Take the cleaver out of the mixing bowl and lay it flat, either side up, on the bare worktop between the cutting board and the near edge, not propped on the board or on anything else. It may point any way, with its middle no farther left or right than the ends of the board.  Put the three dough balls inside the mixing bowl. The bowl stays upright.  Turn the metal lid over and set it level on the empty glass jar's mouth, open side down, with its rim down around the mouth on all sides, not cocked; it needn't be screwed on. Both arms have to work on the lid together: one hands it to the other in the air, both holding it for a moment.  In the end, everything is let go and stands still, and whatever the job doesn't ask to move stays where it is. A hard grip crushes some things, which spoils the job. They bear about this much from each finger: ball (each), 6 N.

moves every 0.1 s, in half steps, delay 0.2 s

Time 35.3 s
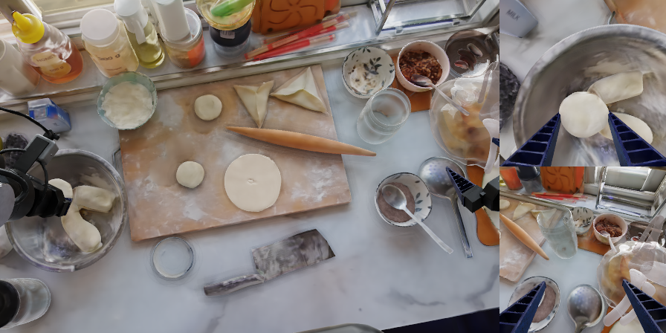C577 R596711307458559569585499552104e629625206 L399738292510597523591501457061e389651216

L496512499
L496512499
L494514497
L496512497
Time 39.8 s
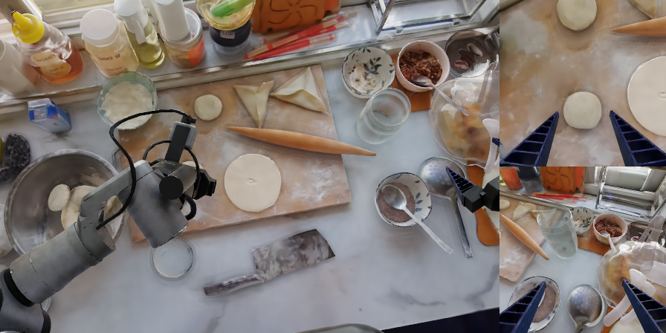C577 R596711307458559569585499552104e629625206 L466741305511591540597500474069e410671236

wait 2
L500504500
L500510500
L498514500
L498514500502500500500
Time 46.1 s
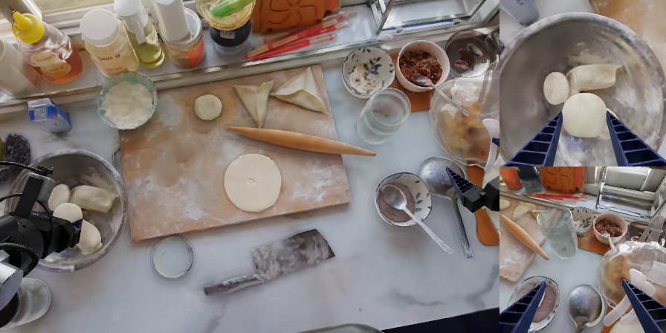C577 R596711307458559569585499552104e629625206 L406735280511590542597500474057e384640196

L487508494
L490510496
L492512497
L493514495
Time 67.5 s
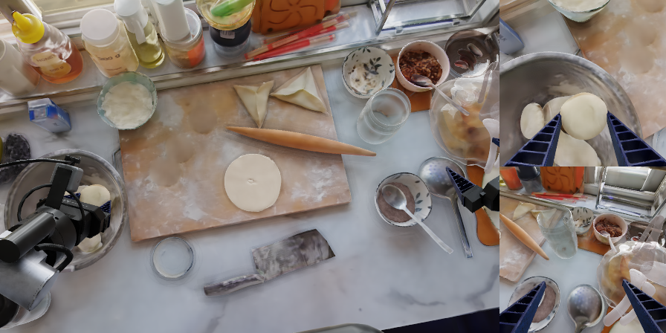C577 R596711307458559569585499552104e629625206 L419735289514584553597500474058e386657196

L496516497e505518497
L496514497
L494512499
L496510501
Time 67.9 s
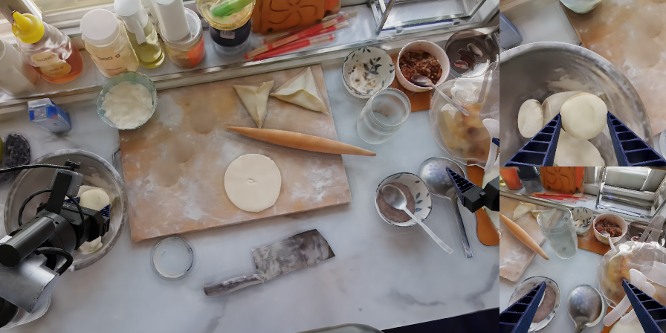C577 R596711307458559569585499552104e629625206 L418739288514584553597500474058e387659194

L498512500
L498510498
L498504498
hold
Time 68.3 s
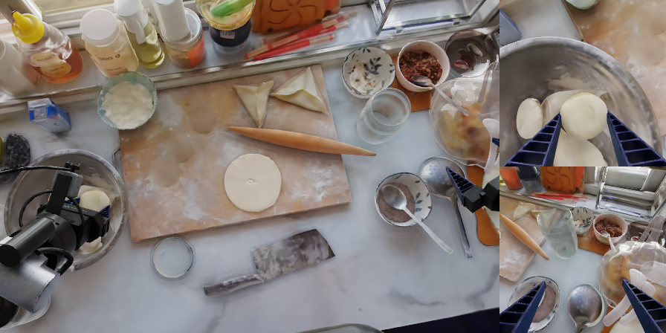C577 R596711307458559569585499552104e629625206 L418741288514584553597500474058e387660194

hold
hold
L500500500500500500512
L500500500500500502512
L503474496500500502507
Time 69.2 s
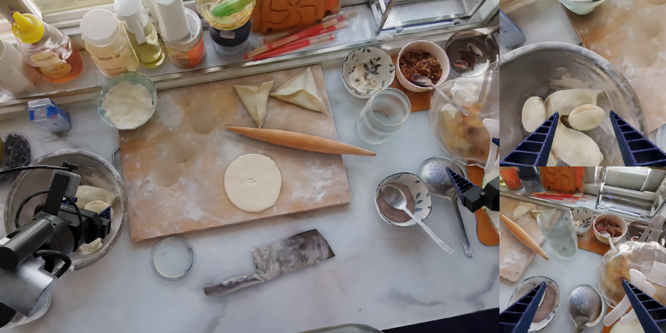C577 R596711307458559569585499552104e629625206 L419735286513585551597500475069e386657194

L554468467483498505500
L559486461481498505500
L563494462481500503500
L562504460481500503500
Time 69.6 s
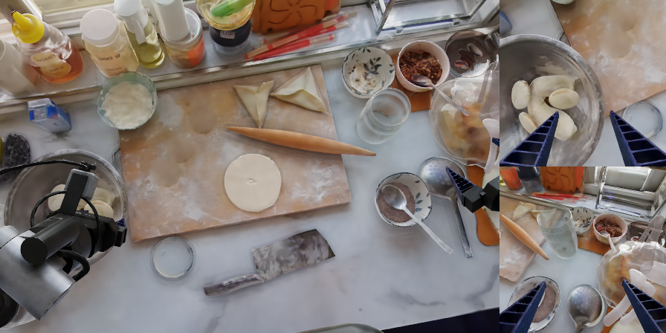C577 R596711307458559569585499552104e629625206 L429727279509592539598500478069e386655201

L559508461481498505500
L557516461481498505500
L557520465481500505500
L553530464481498505500
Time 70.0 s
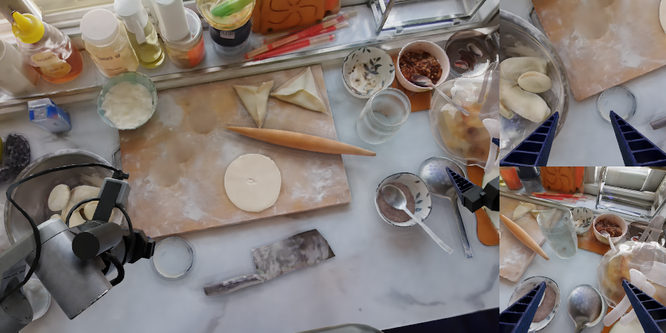C577 R596711307458559569585499552104e629625206 L441728270506597525598499480069e390662211

L548532468483498503500
L528522480489500502500
L518522487491498503500e511492528
L516528487489496504500e511488532
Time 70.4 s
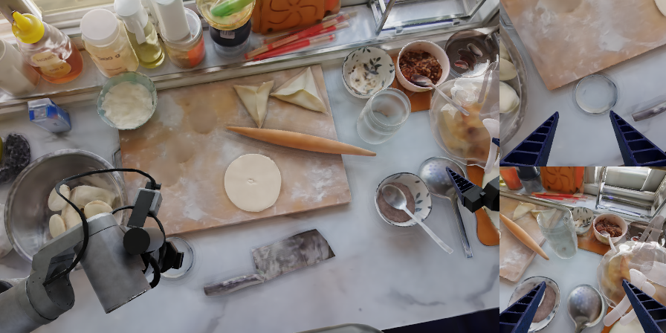C577 R596711307458559569585499552104e629625206 L451734263504599513598499481069e397669220

L514528486489500504500
L514522490491500503500
L507520493493498503500
L505518497496498501500e503488517
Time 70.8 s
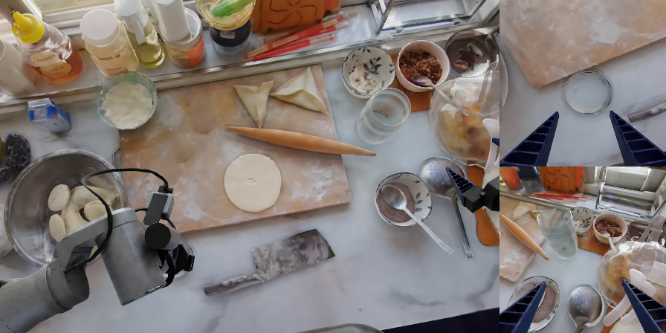C577 R596711307458559569585499552104e629625206 L455739260502600506598499482069e400669225

L502516498496500501500e501482516
L498512500495500503500
L500512498
L502512498496500501500
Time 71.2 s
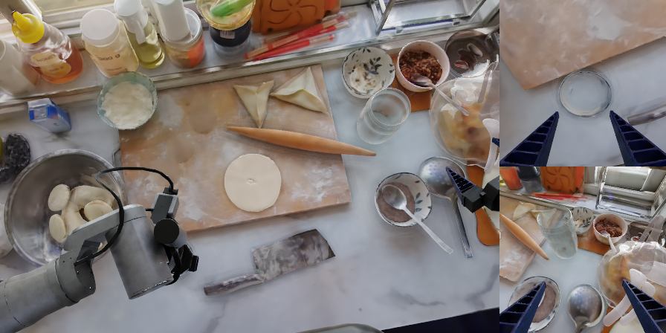C577 R596711307458559569585499552104e629625206 L456742260501600503598500483069e401668228

L502512498e502492511
L502508498e500486512
L498504500
L498500500
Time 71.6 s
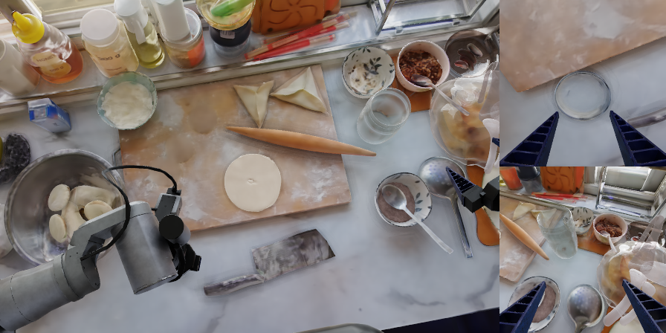C577 R596711307458559569585499552104e629625206 L457745259500600500598500483069e402668229

hold
hold
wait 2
L499504504498498500534
L497508506498498500534
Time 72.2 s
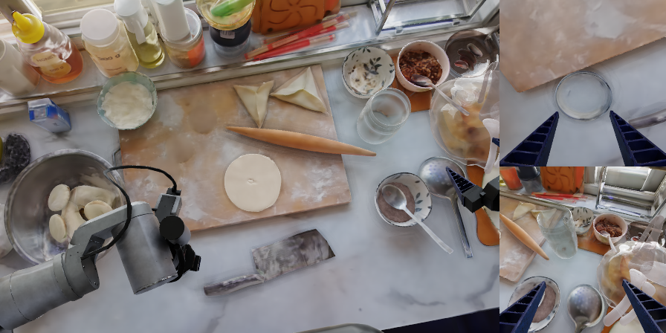C577 R596711307458559569585499552104e629625206 L456745259500600500599500483069e402667230

L499510508500500500521
L501510506
L501512506
L499510506
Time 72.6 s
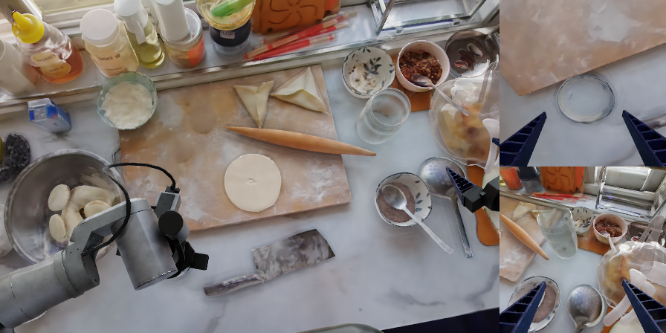C577 R596711307458559569585499552104e629625206 L456746260500600500599500483102e402667230

L500512502e499496504
L500514500e499496504
L498512502
L497512504
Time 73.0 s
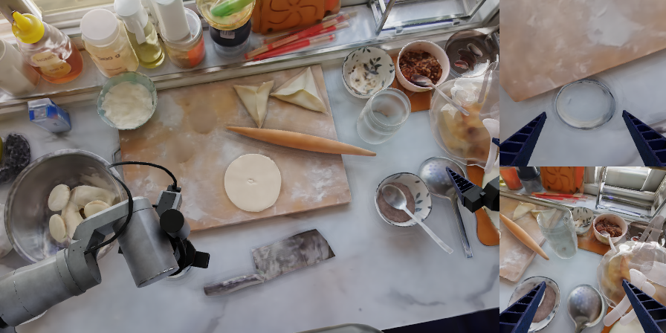C577 R596711307458559569585499552104e629625206 L456748261500600500599500483102e403668231

L500512502
L500514498
L500514498
L500512500
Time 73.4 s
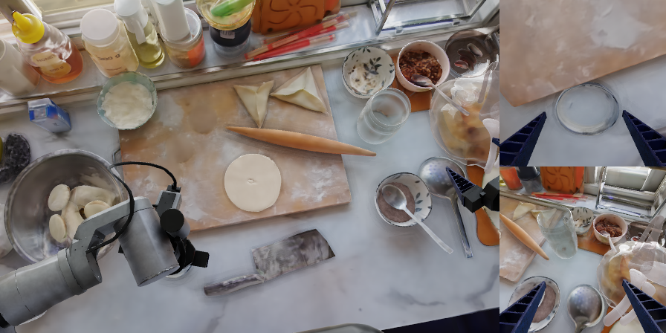C577 R596711307458559569585499552104e629625206 L456751261500600500599500483102e403668231

L502508500
hold
hold
hold
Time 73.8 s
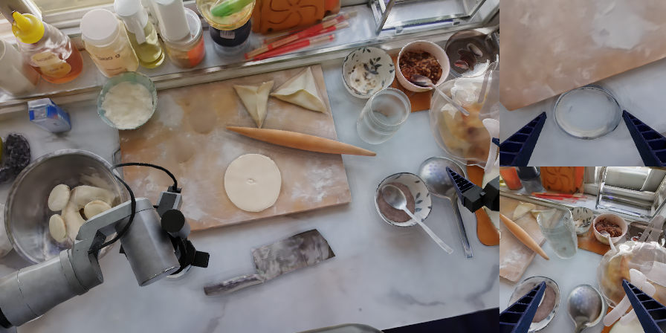C577 R596711307458559569585499552104e629625206 L456752261500600500599500483102e403669230

hold
L500500500500500500460
L500500500500500500460
L500500500500500500460
L500500500500500500460
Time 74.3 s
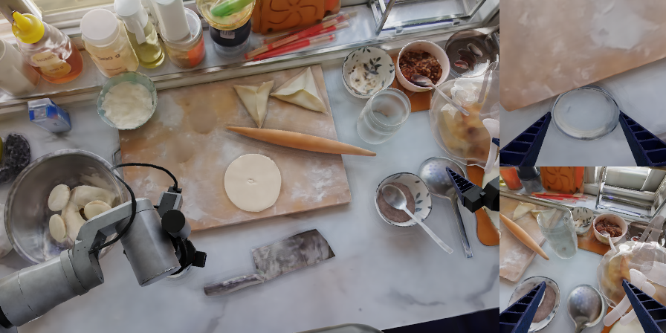C577 R596711307458559569585499552104e629625206 L456752261500600500599500483087e403669230

L500500500500500500460
L500500500500500500460
L512480504499498496490
L523458510497498491490
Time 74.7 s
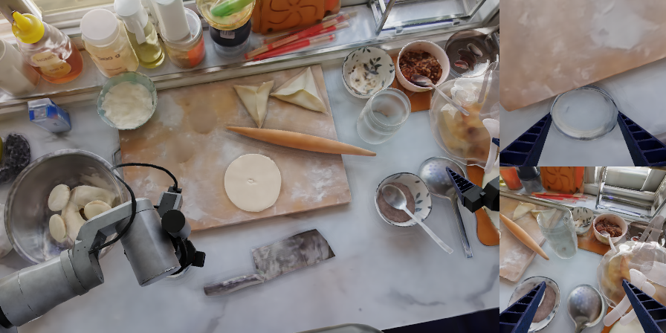C577 R596711307458559569585499552104e629625206 L456752261500600500599500483085e403669231

L540434525499498480490
L554422529497496471490
L563422535497494467490
L566428540496492465490
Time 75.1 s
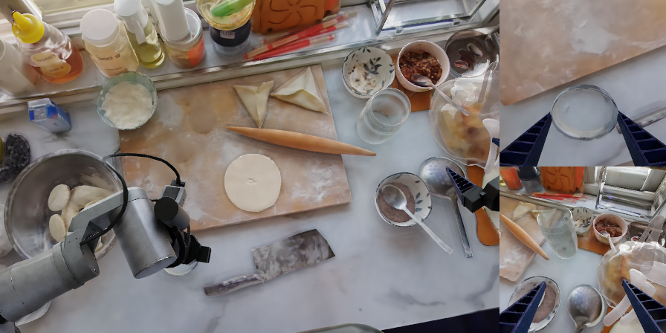C577 R596711307458559569585499552104e629625206 L462743263511599497598489485085e403666232

L567432538494492464490
L569434538496494463490
L571434538496494463490e518518511
L571436538494492464490e524524512
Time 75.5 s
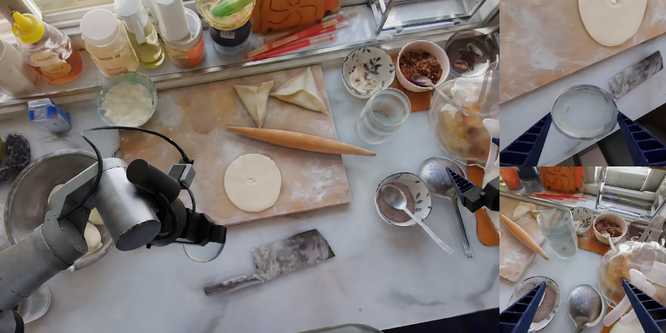C577 R596711307458559569585499552104e629625206 L477729269536593493593464490085e404665234

L573436535492492464490
L573436537494492463490
L573436539494494463490
L571438536494494463490
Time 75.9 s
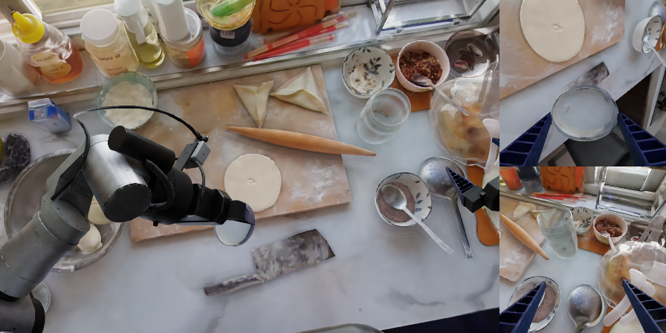C577 R596711307458559569585499552104e629625206 L492716276559580491580440497085e409668237

L573438537494492463490
L573436537494492464490
L573438537494494464490
L573436537494494463490
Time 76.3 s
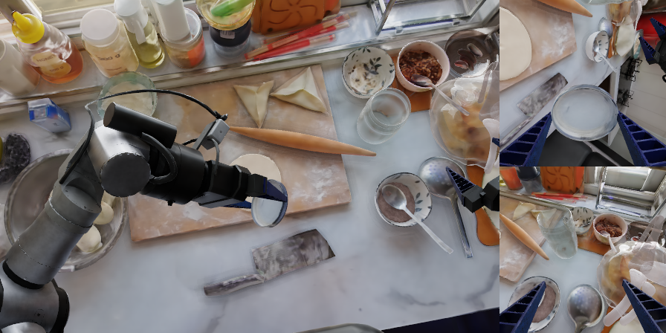C577 R596711307458559569585499552104e629625206 L507703283579561491561421503085e416672240

L571438536492494462490
L571436536492494462490
L573436539494492463490
L571436536494492463490
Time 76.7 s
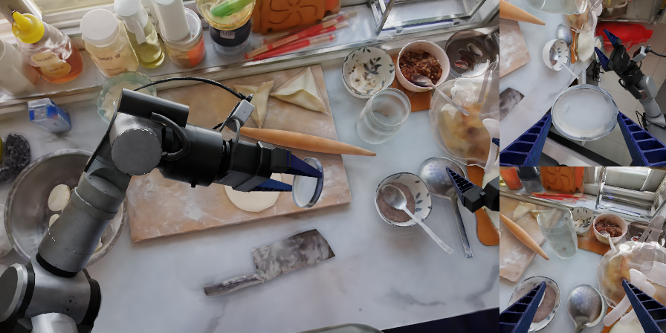C577 R596711307458559569585499552104e629625206 L523691290593537492538408509085e426677244

L567438534494494464490
L565440535493494466490
L550452529494496475490
L535464520495496481490
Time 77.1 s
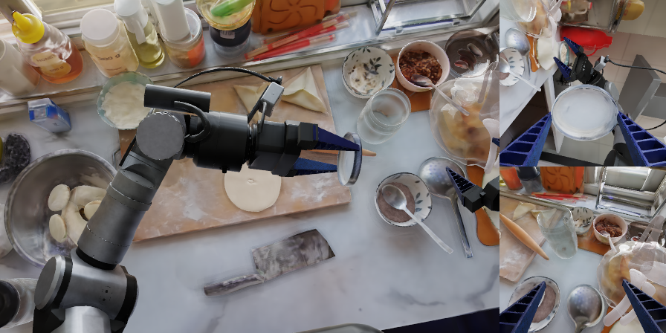C577 R596711307458559569585499552104e629625206 L538678297599511496512402515085e438680246

L516480511498498489490
L504492503
L498496502
L500496500
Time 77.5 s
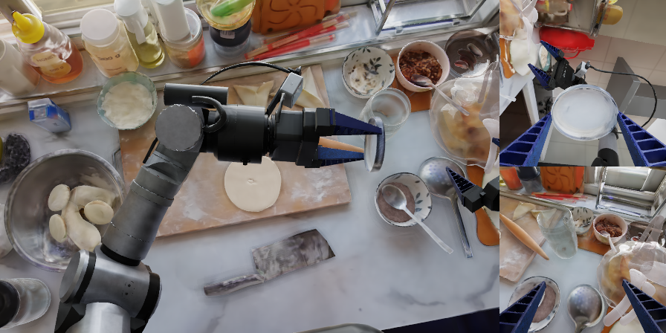C577 R596711307458559569585499552104e629625206 L544673300600500497501402518085e445681247

L500496500
L500494500
L500496500
hold
hold
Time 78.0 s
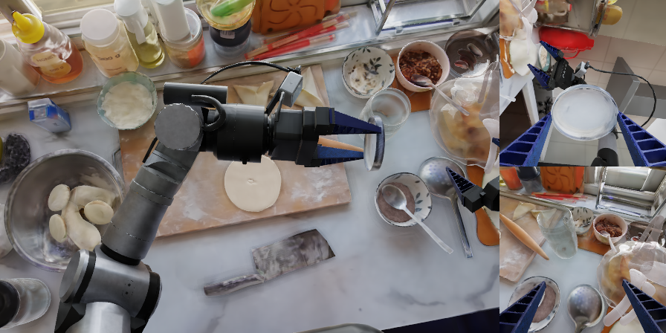C577 R596711307458559569585499552104e629625206 L544673301600500497501402517085e445681247

hold
R486492498499494506500
R475484494496488513500
R461472491494482521500
R451464490494478525500
R447462491493476527500
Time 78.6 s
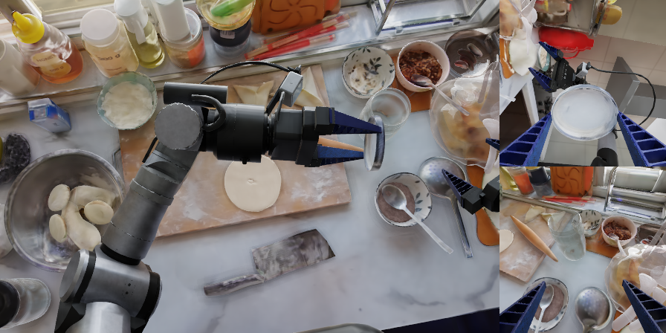C577 R592708306450557565582506557104e629626207 L544672301600500497500402517085e445681247

R445462491493476527500
R445462489493476529500
R445462489493474529500
R447462489493474527500
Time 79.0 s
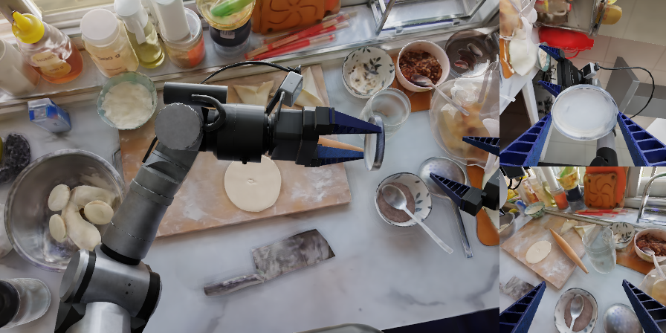C577 R580700303429547552567525570104e630628212 L544672301600500497500402517085e445681247

R447462489493476527500
R447464487493476527500
R445464487493474527500
R445464489491474527500
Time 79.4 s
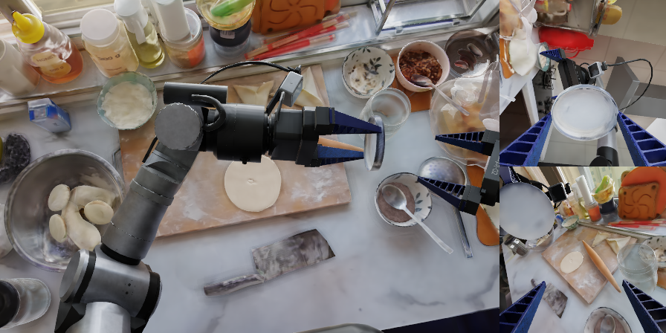C577 R568692300412532535546541579104e629630222 L544672301600500497500402517085e445681247

R443462490493474529500
R445460491495476530500
R447460491495476530500
R459468493496480522500
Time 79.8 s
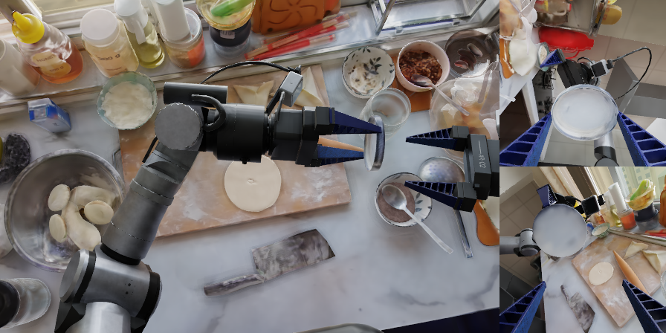C577 R557684297402514516521553582104e628640230 L544672301600500497500402517085e445681247

R470478495497486516500
R486490498499494508500
R496498499
hold
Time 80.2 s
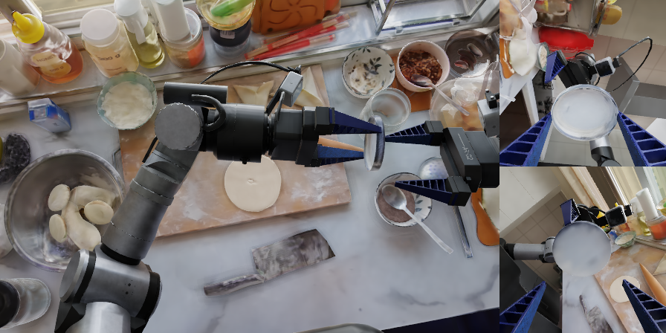C577 R549679296400500503503557582104e626650235 L544672301600500497500402517085e445681247

hold
R489492506
R478482512
R471476515
R471476515
